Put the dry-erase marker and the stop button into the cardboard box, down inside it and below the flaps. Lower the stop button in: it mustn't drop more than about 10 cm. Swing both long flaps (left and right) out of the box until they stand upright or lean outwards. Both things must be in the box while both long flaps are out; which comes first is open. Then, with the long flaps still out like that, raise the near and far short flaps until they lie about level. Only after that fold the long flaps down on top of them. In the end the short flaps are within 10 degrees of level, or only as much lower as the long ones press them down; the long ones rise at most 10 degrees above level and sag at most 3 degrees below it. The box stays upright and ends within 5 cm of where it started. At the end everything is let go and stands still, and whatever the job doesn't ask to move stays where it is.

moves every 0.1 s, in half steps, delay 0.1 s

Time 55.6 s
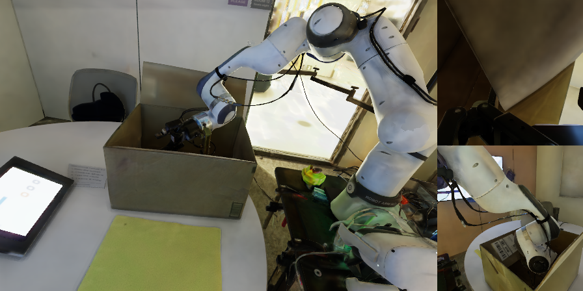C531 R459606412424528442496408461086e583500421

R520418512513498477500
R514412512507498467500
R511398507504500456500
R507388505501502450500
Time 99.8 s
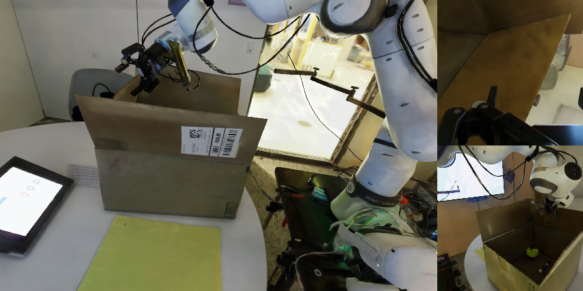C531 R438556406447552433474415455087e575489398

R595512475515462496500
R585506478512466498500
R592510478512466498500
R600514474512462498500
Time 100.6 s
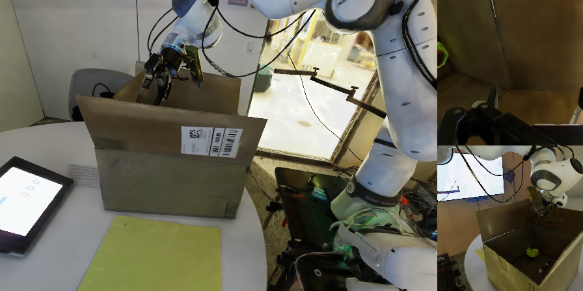C531 R459562400477563426483423439087e577486398

R590522482503466498500
R593528485502464496500
R584526487500468497500
R585532488499466496500
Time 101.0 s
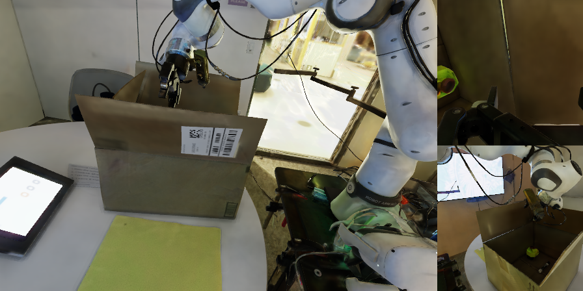C531 R473567398496566425489425434087e577486398

R587538490498464494500
R578538492496468495500
R576546496492468493500
R577550497491466492500
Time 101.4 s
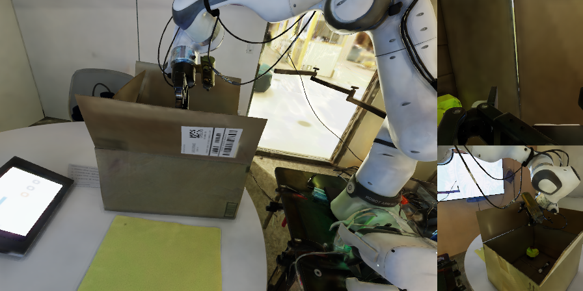C531 R485573398512566426494426433087e577487399

R572550501491468492500
R570554501488466492500
R568554502485466491500
R560550501487468493500
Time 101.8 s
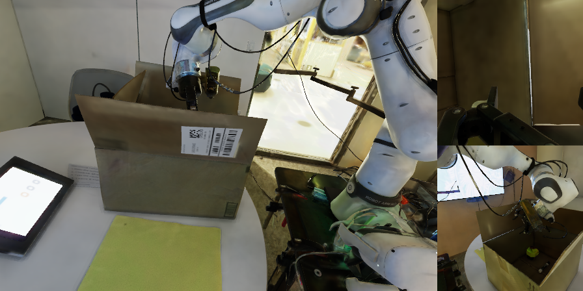C531 R497581398530562428496425434087e574491400

R557554501482468494500
R557556498479468493500
R547550495479472496500
R545556489475474497500
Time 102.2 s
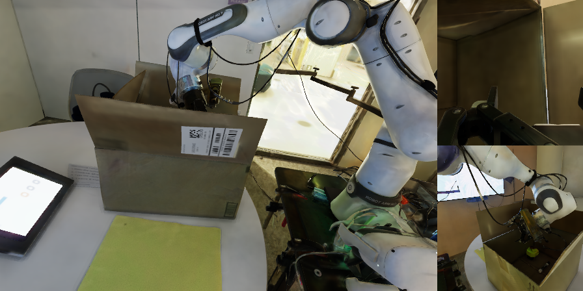C531 R508590399545555429498421438087e570497403

R544560485472472497500
R536550484473476498500
R534558478468476498500
R534562475463478499500
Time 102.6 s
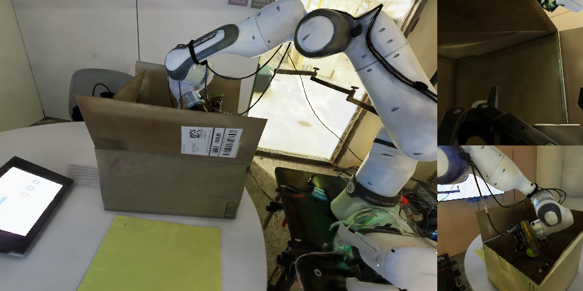C531 R515598398555546430499417445087e567504405

R525552477466482502500
R526560474460482501500
R526562472454484501500
R517552473458486502500
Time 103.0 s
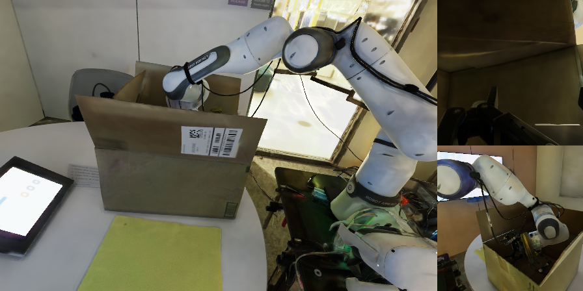C531 R521607395563533430498410456087e563515407

R517560473458488502500
R519566472456488502500
R511550478463492504500
R509554480466496502500
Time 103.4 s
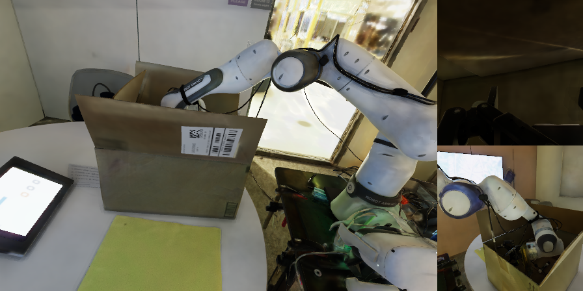C531 R527616392569518430495404471087e560528408

R509556483472498500500
R504558486479502499500
R501562489486506496500
R501554489492508496500
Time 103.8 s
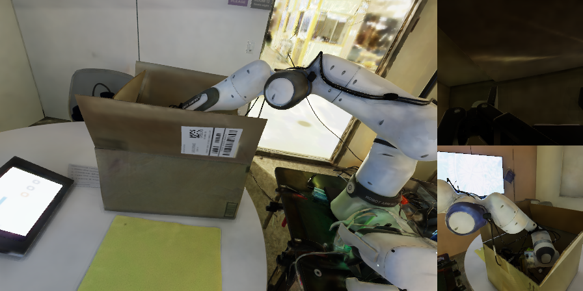C531 R530626390571508430490403478087e559541409

R503544490496510495500
R497524492496510498500
R502506496494508502500
R503496495494508505500
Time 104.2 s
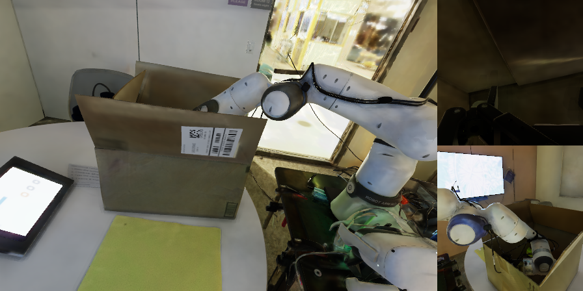C531 R533633389570505429485404478087e560549409

R508490494495506507500
R507488492495506507500
R510488490493506508500
R513486487495504509500
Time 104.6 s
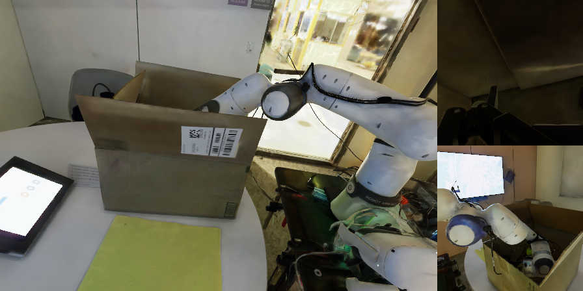C531 R534633390570504428484404478087e560549410

R516486488495504509500
R518484488495504509500
R517484489493504511500
R513486490493504511500
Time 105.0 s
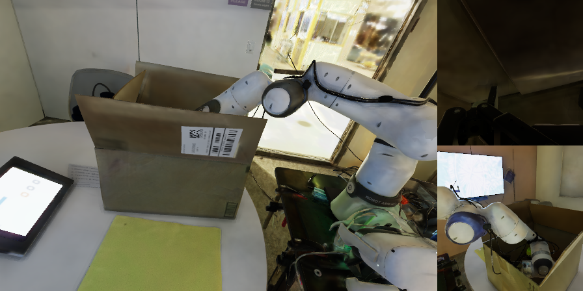C531 R536633390570504428482404478087e561547410

R510488490492504512500
R507488489492504512500
R507488489492504512500
R507488489492504512500
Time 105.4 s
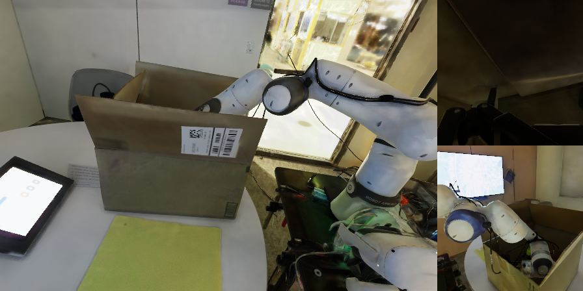C531 R536633390569505428483404477087e561545411

R507488489490504510500
R507488489493502508500
R507492487494502505500
R509498485
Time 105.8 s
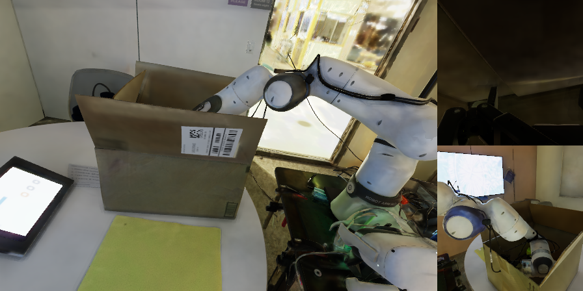C531 R536631391569506428487403479087e561542411

R508502484
R504504489
R502502493
hold
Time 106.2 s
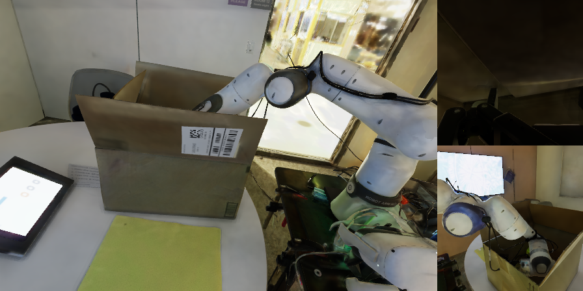C531 R537631389569506427488403481087e561540411

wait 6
R500500500
R499496498
R500490497
R502484496
R502474493
R504464492
R505456491
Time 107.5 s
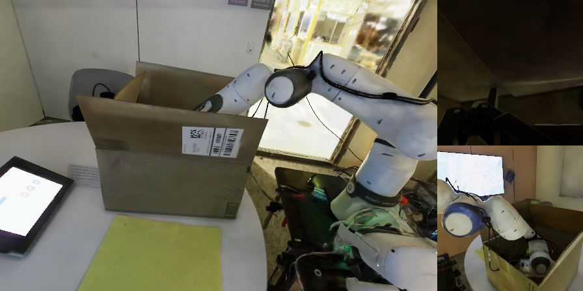C531 R538631388568505427488403481087e561539412

R504450489
R503450490
R500452490
R488456492
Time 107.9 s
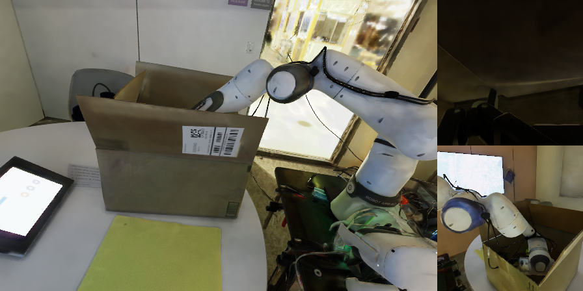C531 R538627388568505427487403482087e561536411

R477460490
R465462492500500503500
R457462494497498505500
R448462498493494513500
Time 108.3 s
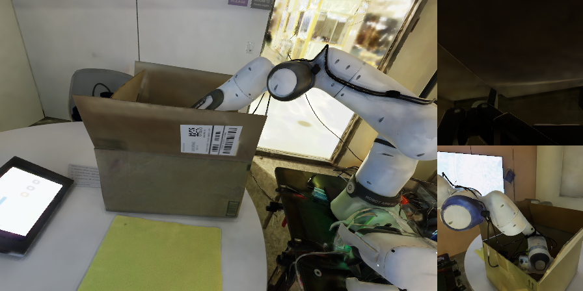C531 R537626387568505427488402482087e561535411

R440460502488490517500
R440464505485488522500
R442470508482486525500
R456492509485486520500
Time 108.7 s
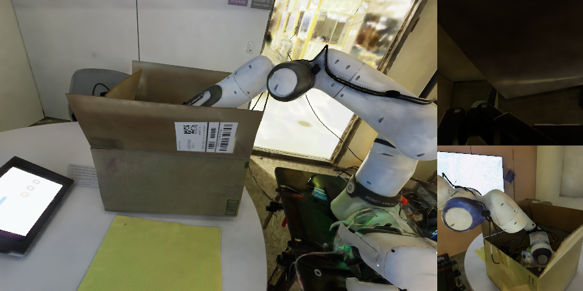C531 R530622386569508428497401487087e560537410

R467512511488488514500
R480530511492490509500
R490536510494490505500
R493528511495490504500
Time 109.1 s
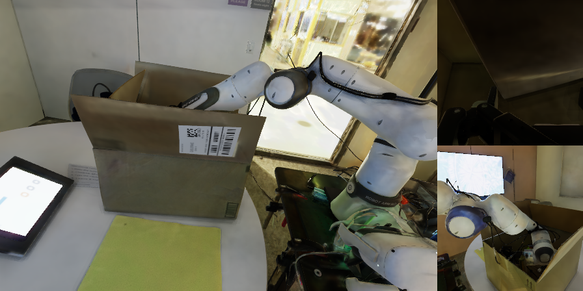C531 R527625386570509429502401490087e560542409

R500518510497492502500
R500518510502492503500
R502516512502492503500
R506512513504494502500
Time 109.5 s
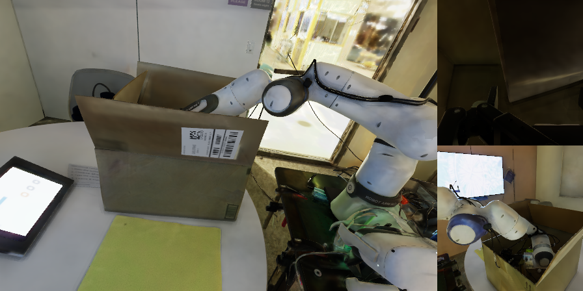C531 R528628386570506429501400492087e560547409

R510508513506494501500
R513506513507494499500
R517504512507496499500
R513502510508496501500
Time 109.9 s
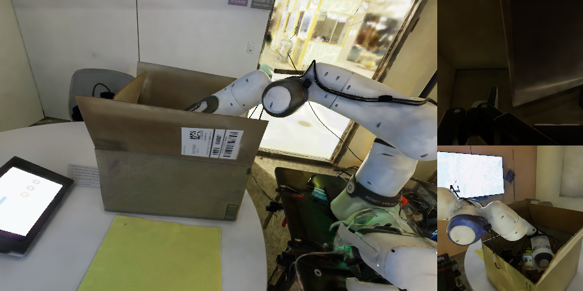C531 R529629386571505429499400492087e560547409

R507502509507496502500
R503498510508496504500
R500498510508496504500
R500498510508496504500
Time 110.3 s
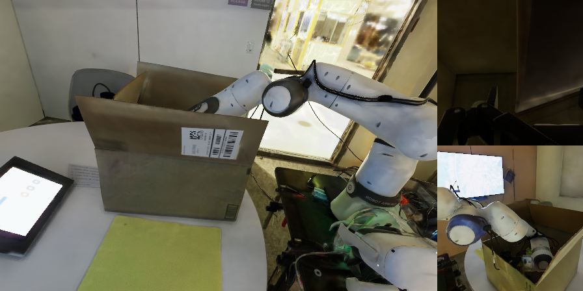C531 R531630386570504429498400493087e560547410

R500498510508496504500
R499498508508496504500
R499498506505496503500
hold
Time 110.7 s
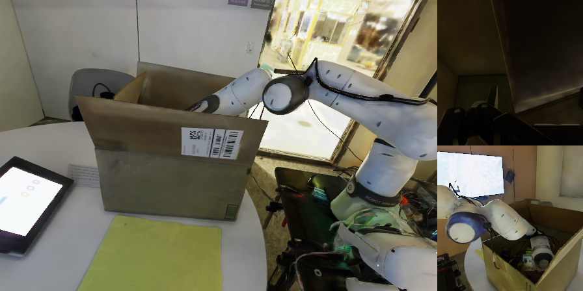C531 R530629387571507430499401490087e560545410

hold
R503504498
R502504499
R500504500
